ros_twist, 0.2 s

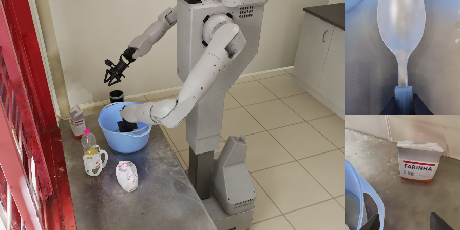R 484 -315 290, 77 28 -58, 34 -94 -1, 44. L 444 -85 73, 2 -41 -91, -100 -1 -2, 15. Base. Head 0 61. Camera 754 1529 1307, -28 -77 -56, -94 34 0

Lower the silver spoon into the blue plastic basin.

right_twist: {linear: {x: 0.000, y: 0.000, z: 0.000}, angular: {x: 0.00, y: 0.00, z: 0.00}}
right_gripper: {position: 0.045}
left_twist: {linear: {x: -0.050, y: 0.024, z: -0.115}, angular: {x: 0.03, y: 0.16, z: -0.04}}
left_gripper: {position: 0.000}
cmd_vel: {linear: {x: 0.000, y: 0.000}, angular: {z: 0.00}}
head: {pan: 0.00, tilt: 0.00}
